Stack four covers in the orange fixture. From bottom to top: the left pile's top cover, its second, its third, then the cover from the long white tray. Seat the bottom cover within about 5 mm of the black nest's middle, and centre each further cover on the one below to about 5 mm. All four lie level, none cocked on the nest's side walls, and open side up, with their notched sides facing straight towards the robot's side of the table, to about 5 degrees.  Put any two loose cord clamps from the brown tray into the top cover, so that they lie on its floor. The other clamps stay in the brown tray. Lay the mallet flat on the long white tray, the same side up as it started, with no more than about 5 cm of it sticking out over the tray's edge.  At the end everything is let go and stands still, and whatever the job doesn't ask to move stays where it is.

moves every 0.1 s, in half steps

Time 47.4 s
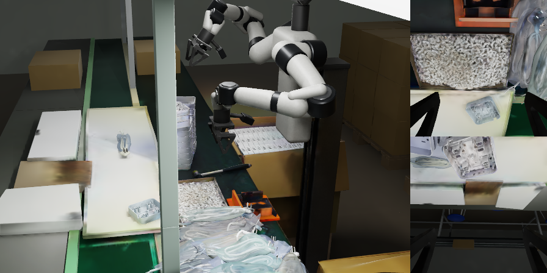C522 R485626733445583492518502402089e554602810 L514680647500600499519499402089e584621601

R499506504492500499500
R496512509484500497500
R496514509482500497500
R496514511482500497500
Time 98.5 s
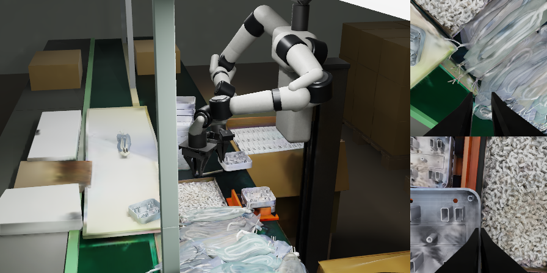C522 R517703666511594467404502473001e521635761 L494684605500600500587500451019e580610599

R527518460499504504499
R528524456499506506499
R542530445500508502499
R538520458
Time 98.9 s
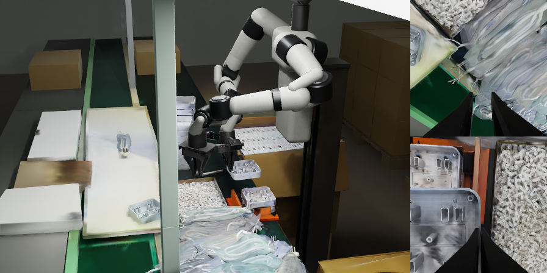C522 R525708658510594467403503477001e524643753 L494684605500600500587500451019e580610599

R528518458497504504499
R526522456497506506499
R534528457500506502499
R536520460
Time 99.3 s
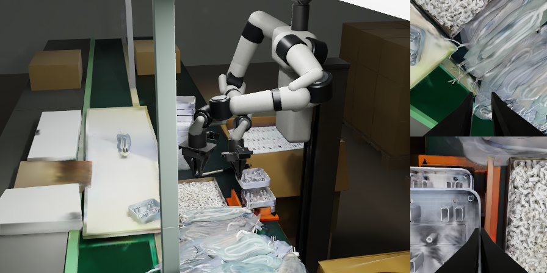C522 R532713651510594467402503479001e529650746 L494684605500600500587500451019e580610599

R510508475
R503512484499504504499
R500520486499504506499
R504522487
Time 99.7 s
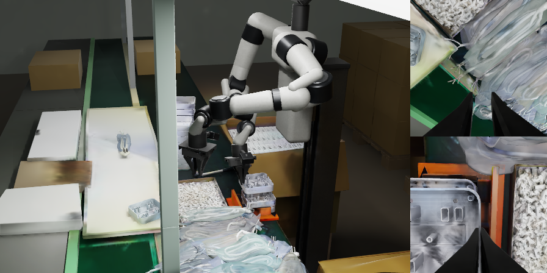C522 R534716648508594467402502481001e531652742 L494684605500600500587500451019e580610599

R506516489
R500510486497504504499
R500510486
R500510488e500498488
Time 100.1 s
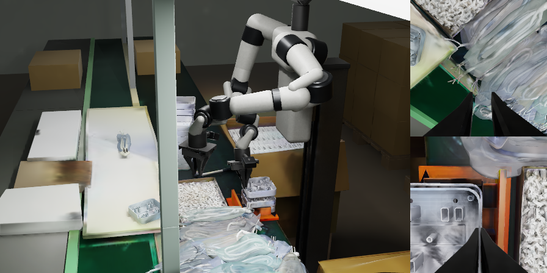C522 R535719647508594467402502482001e533654740 L494684605500600500587500451019e580610599

R496510487e496496487
R500508490
R496502491
R495500495
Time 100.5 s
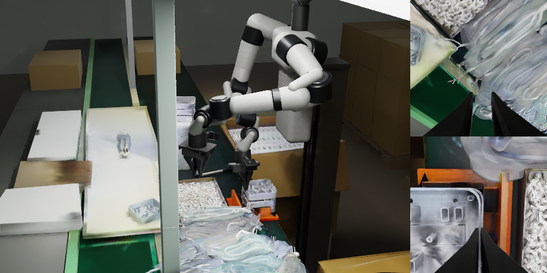C522 R536721646508594467402502482001e533654739 L494684605500600500587500451019e580610599

R492500497
R492500497
R492500497
R492500497
R494500497
R496498497
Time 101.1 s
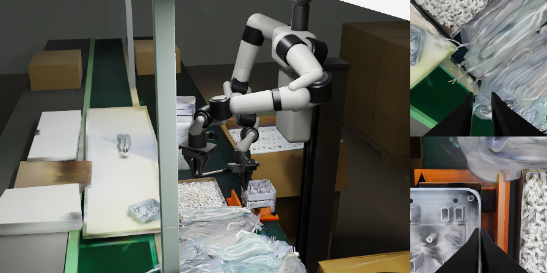C522 R535721646507594466402501483001e533654739 L494684605500600500587500451019e580610599

hold
hold
R500500500500500500519
R500500500500500500519
R500500500500500500515
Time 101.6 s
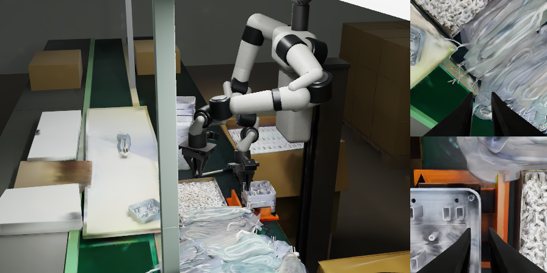C522 R535720645506594466402500483018e533654739 L494684605500600500587500451019e580610599

hold
hold
hold
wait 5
R500494500500500500526 L493508507502494500500
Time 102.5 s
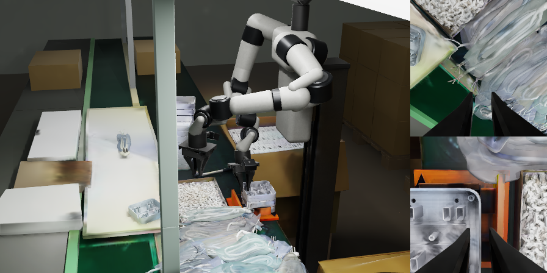C522 R535720645506594466402500483024e533654739 L494684605500600500588500452019e580611600

R500488502500500500526 L487516514504490501500
R500484502502500500515 L484520520506488499500
R502480502 L487524518505488497500
R500480502 L489526516505488497500
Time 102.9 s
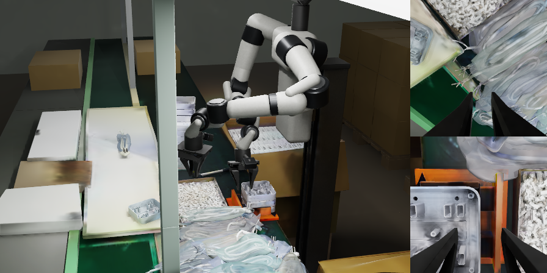C522 R535718646506594467402500483044e533653739 L490687608500600503591502459019e578614600

R500478500 L487524518505488497500
R500486502 L494516509502492498500
R499492508500496498500 L494518511502492498500e489502504
R499494516500490498500 L489518514502488498500e485504505
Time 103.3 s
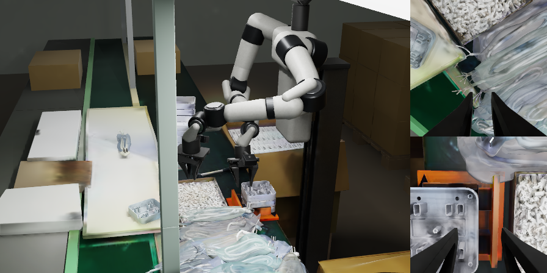C522 R534716646505594466402499481044e531652739 L489691610502600506594500466019e576618602

R498494520500488500500 L481518515504486499500
R504496521502486498500 L476514518504488501500
R505496519503486496500e472466511 L481518517504488499500
R503494517501488496500e474468510 L489518516504490499500
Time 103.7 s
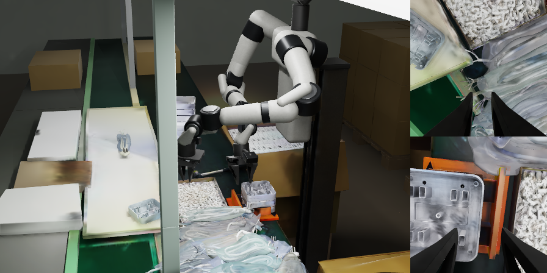C522 R535715649509594468404499472044e527647742 L485693614500600509597502474019e573621603

R496494522502488500500 L489518514504488499500
R499496528502486500500 L487520516504486499500
R503494527502484498500 L485524518505486497500e482510511
R499496528502484498500 L486526520505486497500e480508511
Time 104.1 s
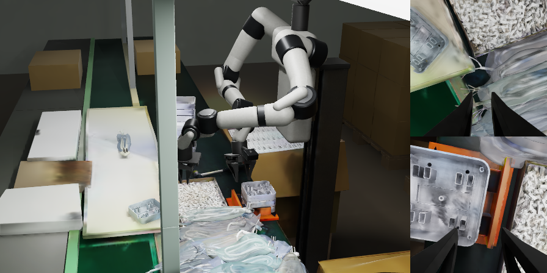C522 R534714654510595469407498464044e523642745 L483698617502599512599500484019e571624605

R499496528502482498500 L482518519506486499500
R500496520502488498500 L481504513504490503500
R501496518502488498500 L484508511504490501500
R503494519502484498500 L481514513504486501500
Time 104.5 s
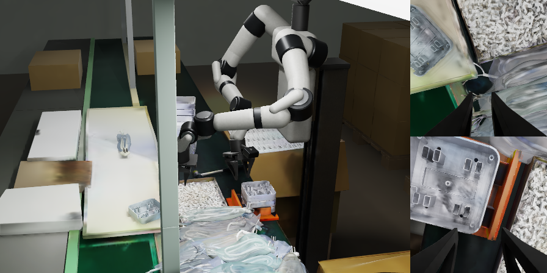C522 R534714657513595471411499455044e520636748 L480700619501599515600500492019e568626607

R499496526502482498500 L480518521506484501500
R497494526502482500500 L480520521506484501500
R500496524502484500500 L485520516506486499500
R502496525502484498500 L485520516506486501500
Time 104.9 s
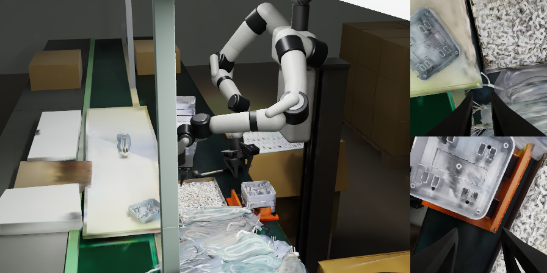C522 R533713662516595473416499445044e518630750 L476703622499598519600500502019e566630609

R499498526504482499500 L485520518506482501500e488510510
R499498530504478499500 L484524520508482501500e488512512
R499498528502478500500 L486524520508482501500
R496498522502488500500 L485510516506488503500
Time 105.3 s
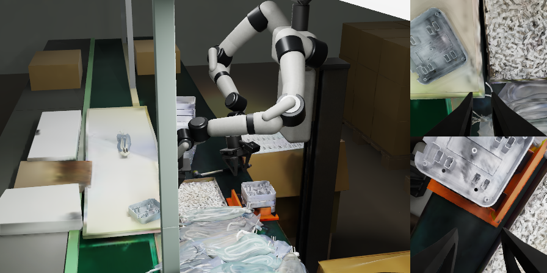C522 R532713666518596477424498435044e516624752 L474707625496598522599501513019e564632611

R502500525504488499500 L487512516506488501500
R503498527502480498500 L487520516508482501500
R500500535504478501500 L484522520508480503500
R496500534504480501500 L486520520508480503500
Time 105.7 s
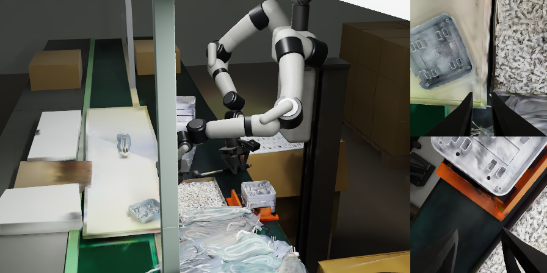C522 R532714671520596480433499426044e515620754 L471709628492597525597502524019e563635613

R500500533502480500500 L485520518508482503500
R498502534502480500500 L485520518509482504500
R498504536504482501500 L485520518510480502500
R496504536504482501500 L484522520508480501500
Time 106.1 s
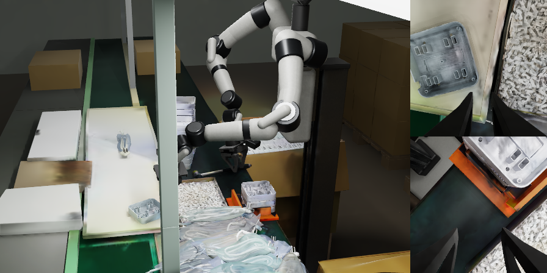C522 R532714676521596483444498417044e514615757 L468713631487595528593502536019e561639616

R497502528502486500500 L489516514506486501500
R497502528502488500500 L489516516506488503500
R497504528504486501500 L485520514506486503500
R498506532504484501500 L485524518506484501500
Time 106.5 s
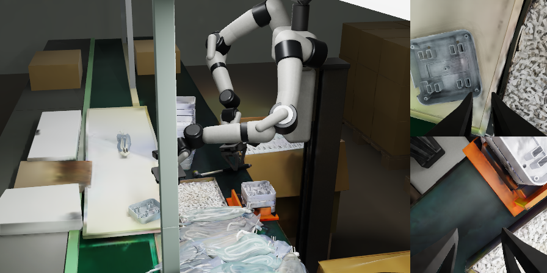C522 R532714680522596485453497412044e514612758 L465716634484594530590502544019e560642619

R494506533504486501500 L484524520506486501500
R491506537504486501500 L483522517506486503500
R493506529504490501500 L488518512506488503500
R493506529504490501500 L492520509504490501500
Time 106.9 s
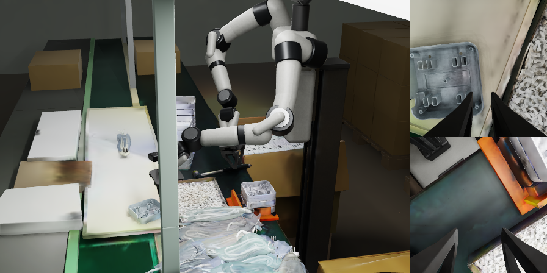C522 R531715685523596487461497408044e514610760 L462719637480593532586501551019e558645623

R494508533504486501500 L495522505504490501500
R493510539504484503500 L493522507504488501500
R491510539504486503500 L493524507504488501500
R493508537504486503500 L492524509504490501500
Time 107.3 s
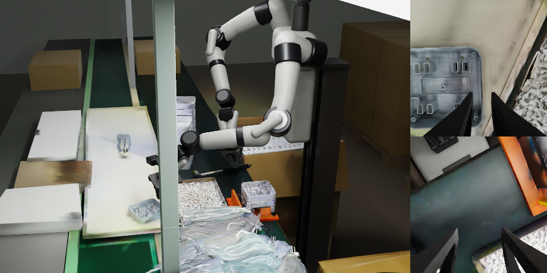C522 R531717691523597490471497404044e515608761 L461723639478592533583500556019e557647626

R491504527504490501500 L497518506502494500500
R491506527504490501500 L500508502
R491506529502486502500 L498504498
R493510537504484503500 L499502496
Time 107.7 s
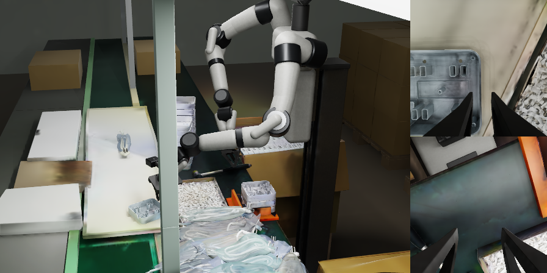C522 R530718696523597493480497402044e515606762 L461724640477592533582499557019e556648627

R491510537504486503500 L499502496
R490508533502486502500 L499502496
R490508533500484502500 L499502496
R490508533502484502500
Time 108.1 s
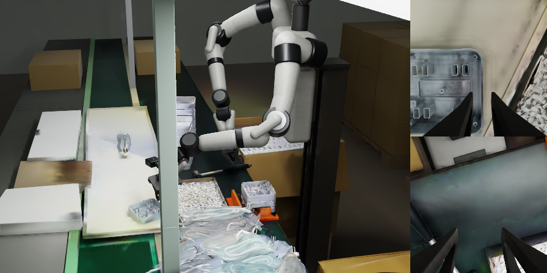C522 R529720702522597496492498400044e515604763 L460725639477592533582500558019e556648627

R490508533502482502500
R490506531502482502500e504498513
R491506525502488502500e504502513
R493506525502488502500
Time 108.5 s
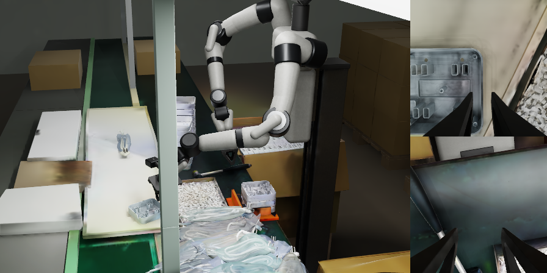C522 R528721707521598498503498400044e516603764 L460725639477592533582500558019e556648627

R495508528502484502500
R494508533502482502500
R492508533502484502500
R490504521502488502500
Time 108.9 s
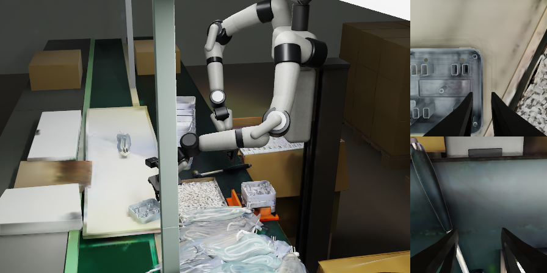C522 R527723712520598502515499401044e516603765 L460725639477592533582500558019e556648627

R492506521502488502500e504506513
R494506521500488502500e505508517
R496508524500490502500
R500508520502490500500
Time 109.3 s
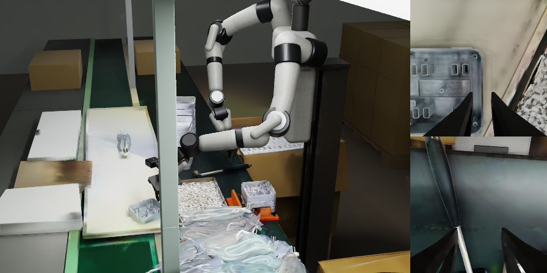C522 R526724716518598503524499403044e516603766 L460725639477592533582500558019e556648627

R499506518502492500500
R497506518502492500500
R497506516500492500500
R495506515500494502500e505508515
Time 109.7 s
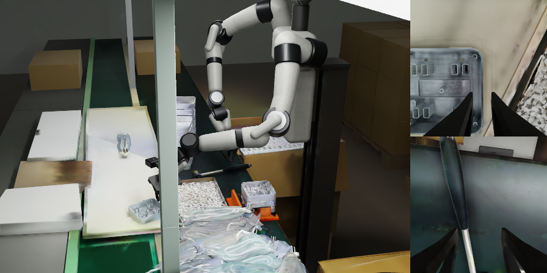C522 R526725719517598505530499405044e517603767 L460725639477592533582500558019e556648627

R498504512e505508517
R500504510502498500500
R503506507502494498500
R501508508502494500500
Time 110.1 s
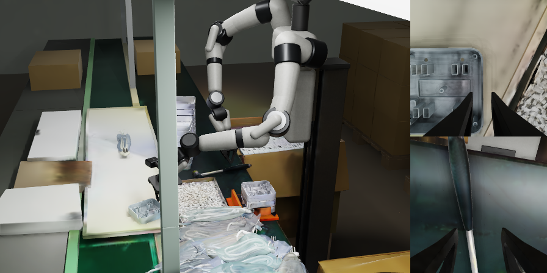C522 R525726721517598505532499405044e517604768 L460725639477592533582500558019e556648627

R499508506500496500500
R497508508502496502500
R499508508500494500500e504512511
R501508506e504514511
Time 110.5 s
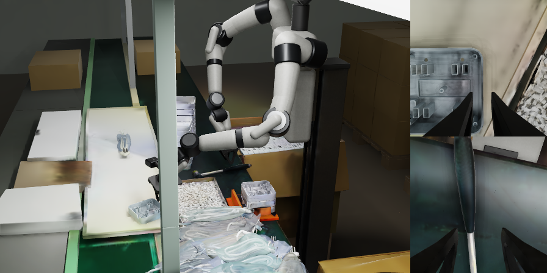C522 R526727722517598505537499407044e517605768 L460725639477592533582500558019e556648627

R499508506500498500500
R496508511502496502500
R496508511
R499506506502496500500
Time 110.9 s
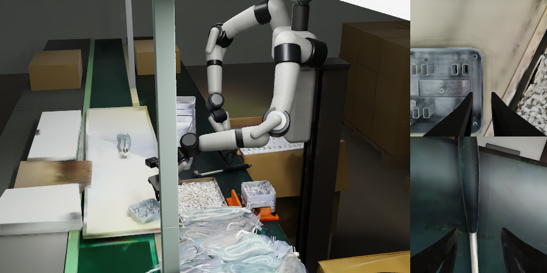C522 R525729723515599506539500408044e517606769 L460725639477592533582500558019e556648627

R501504504
R501504504
hold
hold
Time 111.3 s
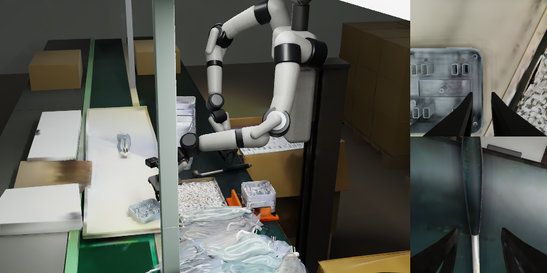C522 R525729724515599507539500408044e517607769 L460725639477592533582500558019e556648627

hold
hold
L499512504
L496522509
L494528513
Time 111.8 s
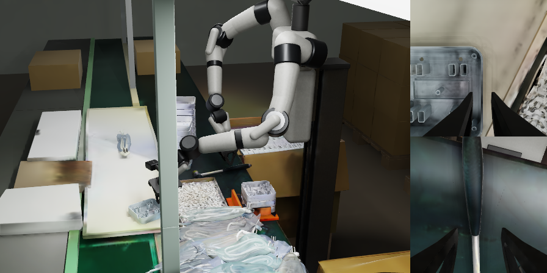C522 R525729724515599507539500408044e517607769 L461728639477592532581500558019e555649629

L492518513502498502500
L493516507
L494520501
L500516500
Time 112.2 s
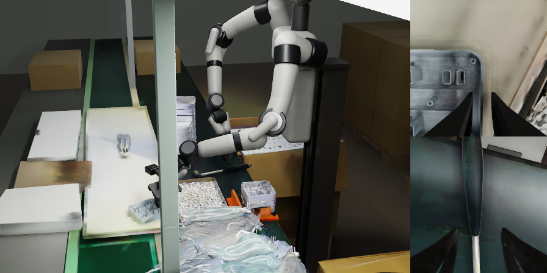C522 R525729724515599507539500408044e517607769 L460733640477592532581500559019e554650632

hold
L494494501500502502481
L494494501500502502481
L494494501500502502493
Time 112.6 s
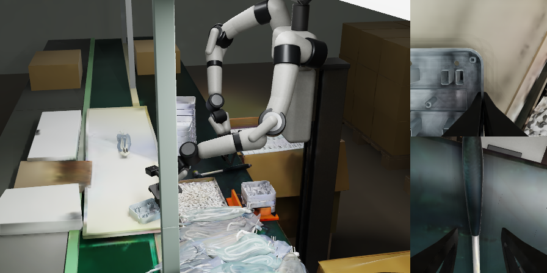C522 R525729724515599507539500408044e517607769 L460733640477592532581500559002e554650632

L498496502
L500498502
L500498500
L500486502
L500474502
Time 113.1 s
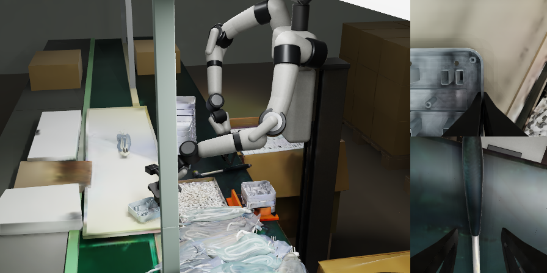C522 R525729724515599507539500408044e517607769 L459731641475591532581501559002e554650631

L500478500
L512484502501510496499
L519480505501520496499
L515468505500526498499
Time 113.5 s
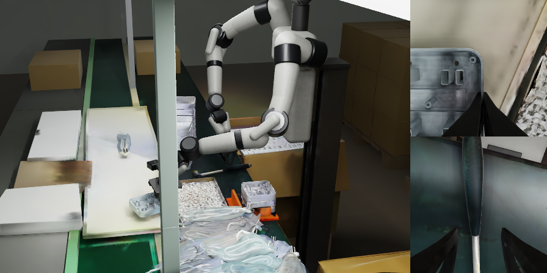C522 R525729724515599507539500408044e517607769 L461727641479592534586501552002e556649628

L508476499500518498499
L514482502500514498499
L525486509502516498499
L533486508502520498499
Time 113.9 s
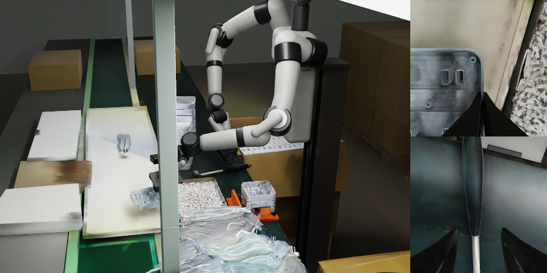C522 R525729724515599507539500408044e517607769 L462722641481592536591502541002e557646625

L534488504501518496499
L536494504501516494499
L523498506503510496499
L513502504
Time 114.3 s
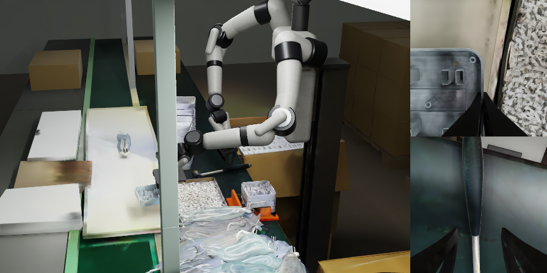C522 R525729724515599507539500408044e517607769 L466720641485592537594502534002e560645621

L511504506
L509504508
L507502505
L507504505
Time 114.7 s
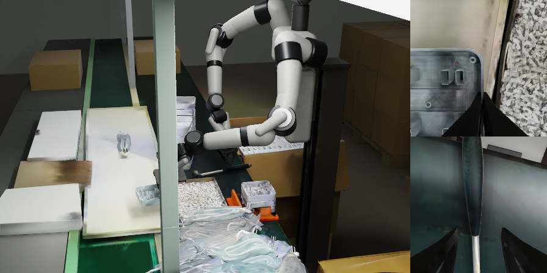C522 R525729724515599507539500408044e517607769 L467720641486592537594501533002e560645621

L506504503
hold
hold
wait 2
L512496502500512500499
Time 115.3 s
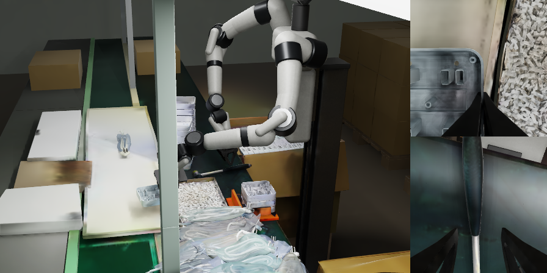C522 R525729724515599507539500408044e517607769 L468721642487592538595500532002e560644621

L524494502500524500499
L525494498500524500499
L523494496498526500499
L524492500498530502499
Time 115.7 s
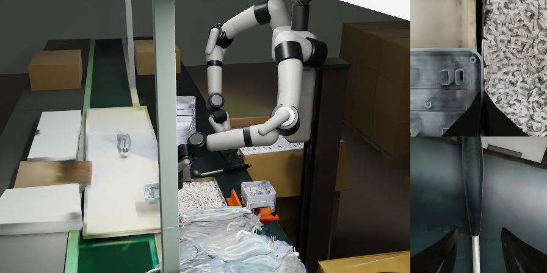C522 R525729724515599507539500408044e517607769 L474720643495591541599499514002e562643619

L521494498498524502499
L520490491498524502499
L521488494498530502499
L517492495498526502499
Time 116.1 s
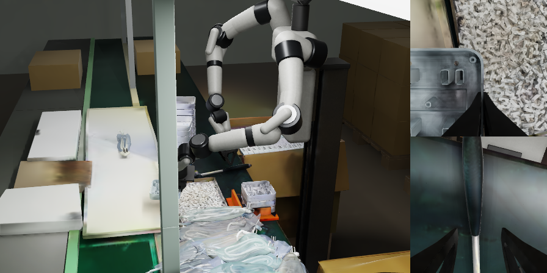C522 R525729724515599507539500408044e517607769 L479719645502591542600500495002e563641617

L516494493498526502499
L524496492496530501499
L520496489496522501499
L518494491496524501499
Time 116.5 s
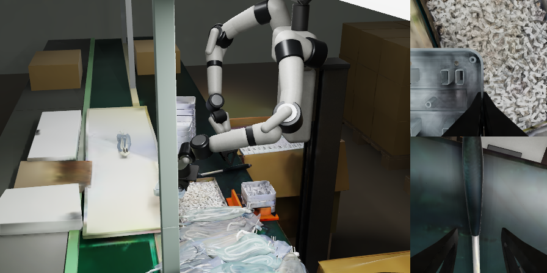C522 R525729724515599507539500408044e517607769 L484718645510591540597500477002e563639616

L522492492498530502499
L514494492498524500499
L516496491496524499499
L522496492496530501499
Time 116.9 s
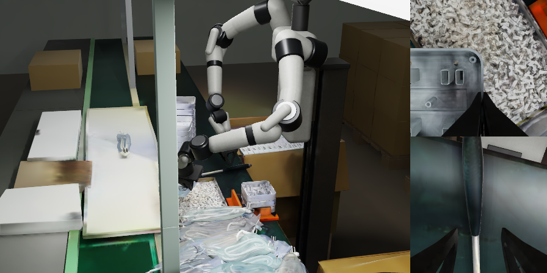C522 R525729724515599507539500408044e517607769 L488717644517591537591500458002e562638615

L515496497498524502499
L514496492498524502499e484478497
L520496491498532502499e480474498
L509490496497524504499
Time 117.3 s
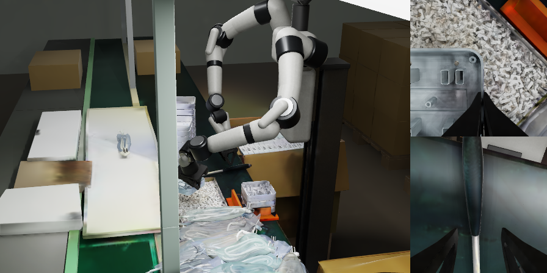C522 R525729724515599507539500408044e517607769 L494717645525591533581499441002e560635615

L505490493497522504499
L517492495498532502499
L515498495498524500499
L513498496498522502499e479476502
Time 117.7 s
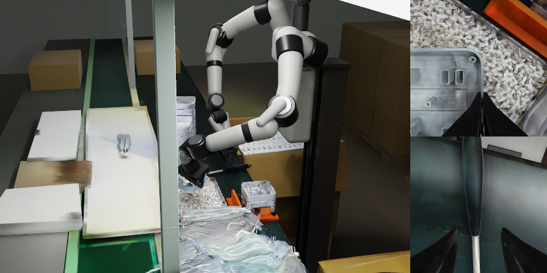C522 R525729724515599507539500408044e517607769 L498716645530591528569499428002e559634615

L517494495498532502499e475472504
L515490495499538504499
L511488494499538504499
L517492497498540502499
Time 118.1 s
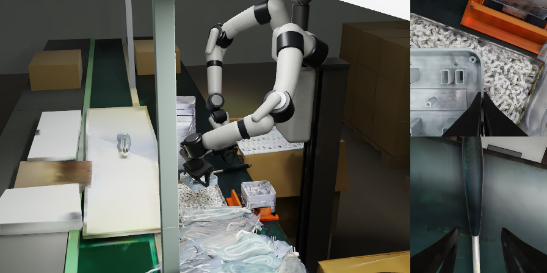C522 R525729724515599507539500408044e517607769 L502715644535591521551501414002e556631616

L521496498498540502499e476476510
L519496497498538502499e474472510
L513492498499536504499
L508490499501538504499
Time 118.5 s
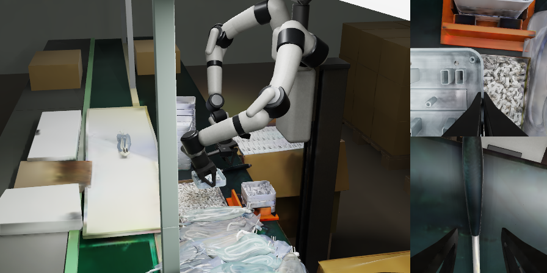C522 R525729724515599507539500408044e517607769 L508714644540591508522499402002e552627618

L518494501502540502499
L518496503500540502499e482484511
L517496497498540502499e482480509
L510490502502538502499
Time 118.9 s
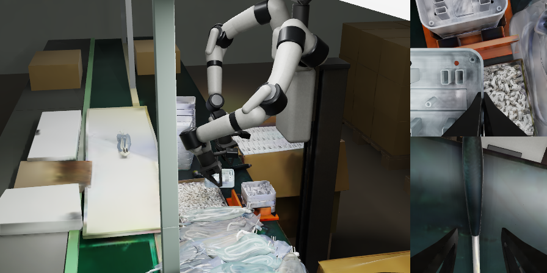C522 R525729724515599507539500408044e517607769 L514714644541591497494499400002e550626619

L508492503502538502499
L515496505500540502499
L517498505500540502499
L516498501500540502499
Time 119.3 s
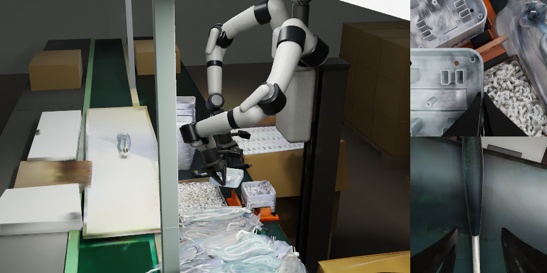C522 R525729724515599507539500408044e517607769 L518714644538591486467499406002e549625620

L514496500500540500499
L504490499502540502499
L506490501502538502499
L516492503500538500499
